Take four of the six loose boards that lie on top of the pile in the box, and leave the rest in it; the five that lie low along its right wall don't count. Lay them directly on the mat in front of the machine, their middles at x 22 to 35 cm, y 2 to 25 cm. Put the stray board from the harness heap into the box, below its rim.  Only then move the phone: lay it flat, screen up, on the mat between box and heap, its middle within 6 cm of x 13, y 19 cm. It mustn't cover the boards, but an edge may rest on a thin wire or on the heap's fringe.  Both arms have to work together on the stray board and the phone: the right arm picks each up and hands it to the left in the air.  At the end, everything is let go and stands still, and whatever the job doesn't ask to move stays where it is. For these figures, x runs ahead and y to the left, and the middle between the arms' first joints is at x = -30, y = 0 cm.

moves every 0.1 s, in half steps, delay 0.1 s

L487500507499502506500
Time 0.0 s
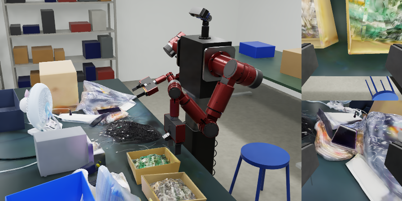C520 R474686808412538471459471586078e600652851 L529684596501600499468501595078e572663609

L473498512499504511500
L448498524496510520500
L426496534492514530500
L418496541493516533500
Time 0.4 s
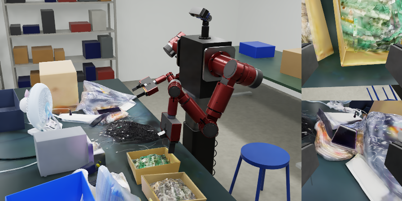C520 R474686808412538471459471586078e600652851 L520684600488599496473500596078e572663610

L409496543494516536500
L416498540495516534500
L424498538494516531500e510516526
L449498526496510520500e506512526
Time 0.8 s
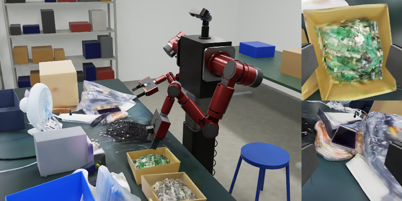C520 R474686808412538471459471586078e600652851 L500683608461592495485499599078e574666613

L469502522499506511500
L483500509499502506500
hold
hold
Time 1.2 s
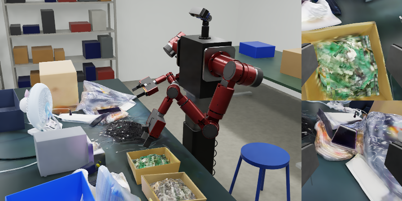C520 R474686808412538471459471586078e600652851 L494683611454588495489500599078e575667616

hold
L499506497498508495460
L498514492497514489460
L495524481496526479460
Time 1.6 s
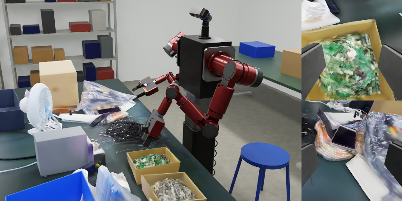C520 R474686808412538471459471586078e600652851 L494684611456590496493501600052e574666615

L495534476493538471476
L491536470492540468490
L491540467492542466500
L492536468491540467500
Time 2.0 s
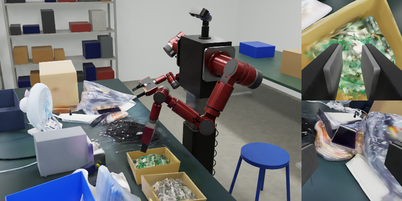C520 R474686808412538471459471586078e600652851 L493693607478597502523503597020e567658607

L493534471492538468500
L493522480495528476500
L493510487496518486500
L497504494498508495500
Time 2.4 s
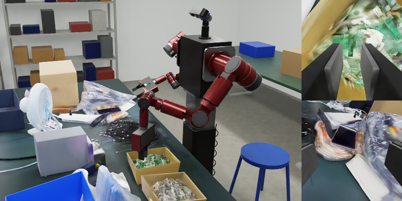C520 R474686808412538471459471586078e600652851 L492699602498600500547500588020e558647603

hold
hold
hold
L499510502
L498518503
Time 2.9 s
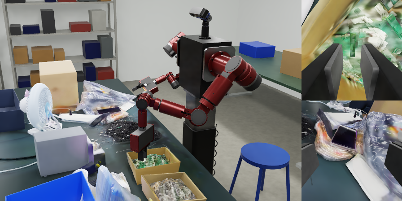C520 R474686808412538471459471586078e600652851 L492700602500600500549500587020e557645603

L498526503
L498532503
L501526503
L502518501
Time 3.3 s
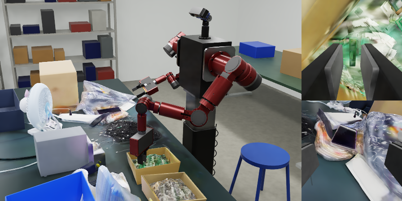C520 R474686808412538471459471586078e600652851 L491705602500600500549500587020e558647604

L500514500
L502510501
L502506501
hold
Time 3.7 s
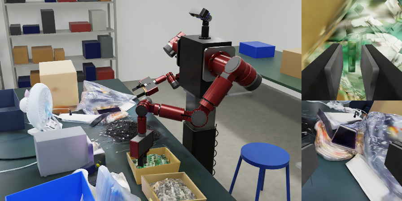C520 R474686808412538471459471586078e600652851 L491708602500600500549500587020e558647604

hold
hold
L500500500500500500487
L500500500500500500487
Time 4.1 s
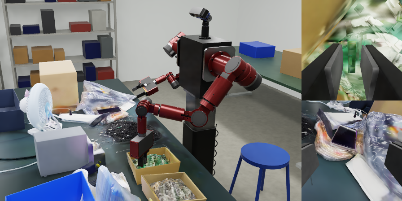C520 R474686808412538471459471586078e600652851 L491708602500600500549500587014e558647604

hold
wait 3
L500496500
L500492500
L498486499
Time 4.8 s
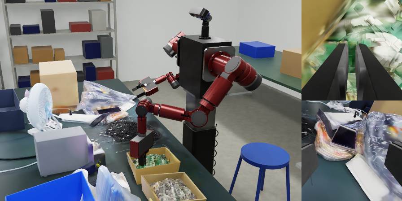C520 R474686808412538471459471586078e600652851 L492708602500600500549500587008e558647604

L498482499
L500488500
hold
hold
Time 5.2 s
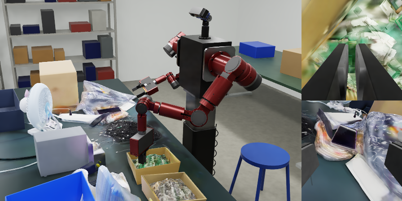C520 R474686808412538471459471586078e600652851 L491705602500600500549500587008e558647604

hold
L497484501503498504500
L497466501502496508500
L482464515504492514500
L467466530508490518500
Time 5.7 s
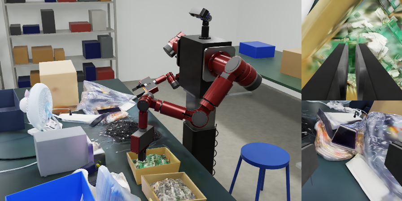C520 R474686808412538471459471586078e600652851 L490701603495600501547501589008e558647604

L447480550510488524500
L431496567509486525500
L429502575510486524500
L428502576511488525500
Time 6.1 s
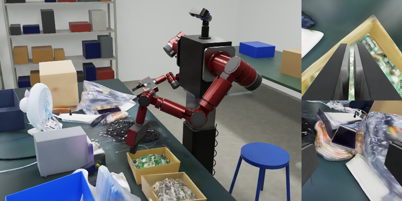C520 R474686808412538471459471586078e600652851 L477697614477597506537503593004e558650609

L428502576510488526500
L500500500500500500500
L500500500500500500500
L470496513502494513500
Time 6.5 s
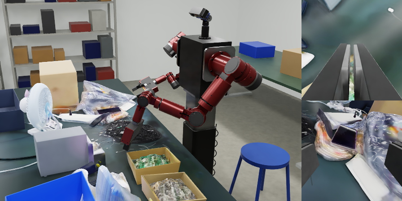C520 R474686808412538471459471586078e600652851 L469697623466594509532502595004e557651614

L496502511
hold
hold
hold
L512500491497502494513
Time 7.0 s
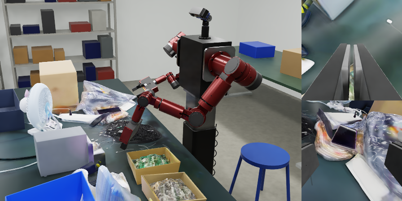C520 R474686808412538471459471586078e600652851 L467697624463592509530503595004e557652615

L522502480495506488513
L542502462492512477500
L560502446488516468500
L561498440488518468500
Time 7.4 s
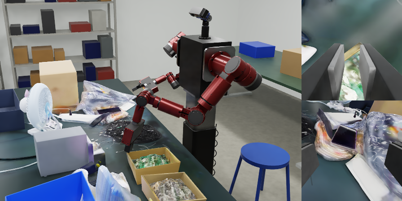C520 R474686808412538471459471586078e600652851 L475698618478597507537502593017e555648612

L564500439488518468500
L543500455490512476500
L524500472494508485500
L512498486497504494500
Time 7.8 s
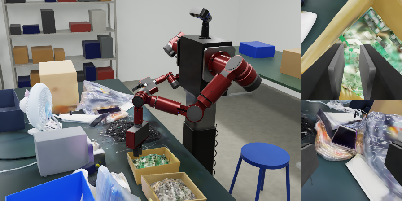C520 R474686808412538471459471586078e600652851 L486699608499600501548500588017e553642607

L502498497
hold
hold
L502500505500490500500
L504500509500480500500
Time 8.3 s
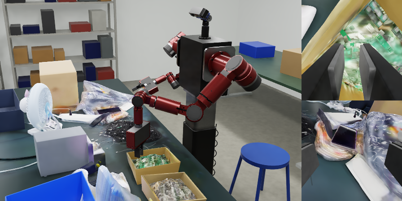C520 R474686808412538471459471586078e600652851 L487698607500600500548500588017e553642607

L508502518500464500500
L512502527500450500500
L514502533502446501500
L513502535502442501500
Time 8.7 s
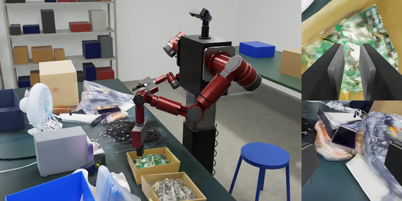C520 R474686808412538471459471586078e600652851 L489698611500600499517501598017e554646611

L514504533502444501500
L514504533502448501500
L509502525500464500500
L505502516500478500500
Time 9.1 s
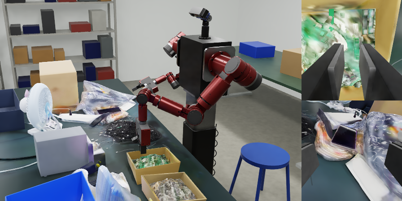C520 R474686808412538471459471586078e600652851 L492699617500600500476500597017e555651618

L502500508500488500500
L503500504
L500500500
hold
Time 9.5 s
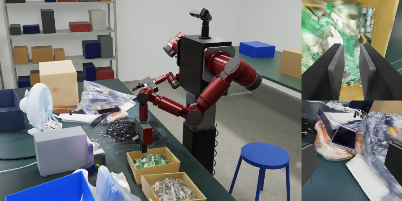C520 R474686808412538471459471586078e600652851 L493699618500600500469500595017e556652620

hold
hold
L500510500
L500518500500504500500
L502528501
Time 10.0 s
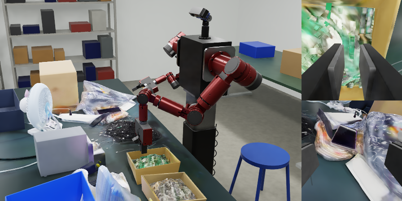C520 R474686808412538471459471586078e600652851 L493700618500600500470500595017e556652620

L502534501
L503526499
L503518499501502498500
L502514501
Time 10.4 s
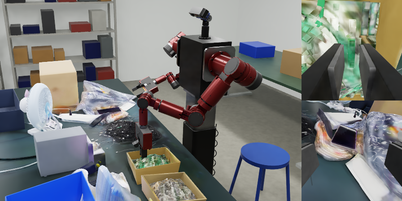C520 R474686808412538471459471586078e600652851 L493706618500600500471500596017e557654620

L500510500
L500506500
hold
hold
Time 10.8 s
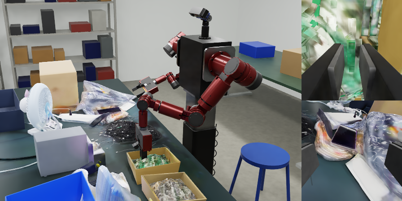C520 R474686808412538471459471586078e600652851 L493707619500600500471500596017e557654620

hold
L501500498500500500490
L501500498500500500490
hold
hold
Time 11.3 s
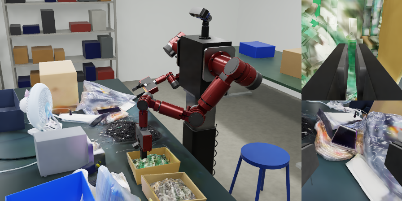C520 R474686808412538471459471586078e600652851 L493707618500600500471500596008e557654620

hold
L500496500
L500492500
L500486500
L499482502
L497490501
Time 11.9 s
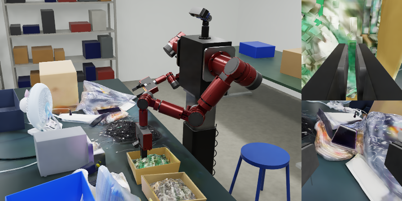C520 R474686808412538471459471586078e600652851 L493705618501600500471500596008e557653620

hold
hold
hold
L499482502498502508500
L495464504497502514500
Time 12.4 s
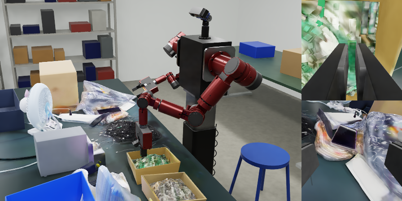C520 R474686808412538471459471586078e600652851 L493704618499600500472500596008e557654620

L480468523495502522500
L465474542493504528500
L451488567494506531500
L438498582493506533500
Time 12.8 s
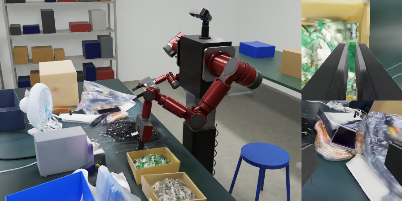C520 R474686808412538471459471586078e600652851 L486697625480598495474500597007e560658624

L437502589492506535500
L438502587492508535500
L438502587492508535500
L440502588493506533500
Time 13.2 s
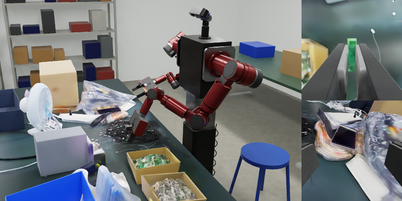C520 R474686808412538471459471586078e600652851 L471696643453588491479499598008e563662632

L448520577493506528500
L452536565493506526500
L474564538495502518500
L489584519497502510500
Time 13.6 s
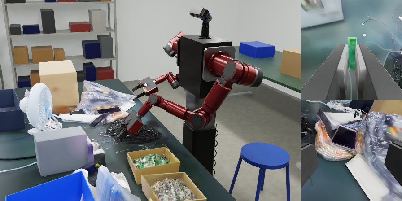C520 R474686808412538471459471586078e600652851 L459701658435575489482499598007e565664638

L499566506
L503542499499500502500
L501526498
L501520498
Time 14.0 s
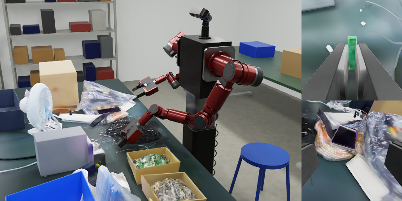C520 R474686808412538471459471586078e600652851 L458713660431572489483500599007e568666639

L500510500
hold
hold
hold
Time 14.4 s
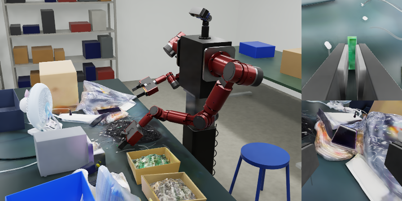C520 R474686808412538471459471586078e600652851 L459715660432572488483500599007e568666639

L500500500500500500510
L500500500500500500510
hold
hold
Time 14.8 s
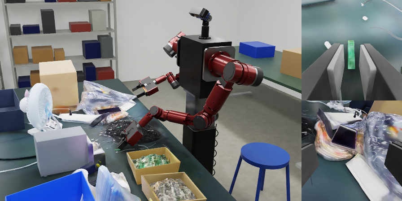C520 R474686808412538471459471586078e600652851 L459715660432572488483500599017e568666639

hold
hold
L500482500
L500464500
L501434498
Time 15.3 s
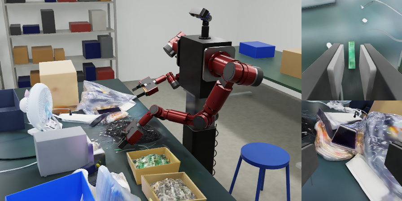C520 R474686808412538471459471586078e600652851 L459713659432572488483500599017e568666639

L503410495501498498500
L521424479505492491500
L536442465509488484500
L556470444514482476500
